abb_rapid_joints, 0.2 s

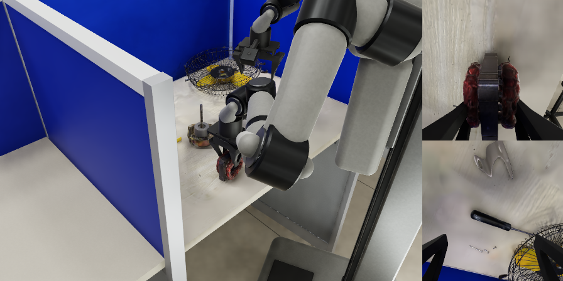R joints -55 72 -75 -141 -7 57 -58, 307 -170 172, 0 0 -100, 100 4 0, 89. L joints -21 54 -70 -137 -58 55 -80, 279 95 57, -1 1 -100, -97 25 1, 39. Camera 0 807 715, 33 -71 -62, -91 -42 0
T_ROB_R: MoveAbsJ [-54.9,72.0,-75.4,-140.7,-6.8,57.4,-57.8], vmax, fine, tool0;
T_ROB_R: g_MoveTo 88.8;
T_ROB_L: MoveAbsJ [-20.6,53.5,-70.2,-136.6,-58.5,55.1,-79.8], vmax, fine, tool0;
T_ROB_L: g_MoveTo 39.5;

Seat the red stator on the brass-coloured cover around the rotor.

T_ROB_R: MoveAbsJ [-54.7,71.9,-75.7,-140.9,-6.9,57.8,-57.5], vmax, fine, tool0;
T_ROB_L: MoveAbsJ [-20.4,48.1,-71.2,-135.6,-61.2,72.5,-82.0], vmax, fine, tool0;
T_ROB_L: g_MoveTo 0.0;
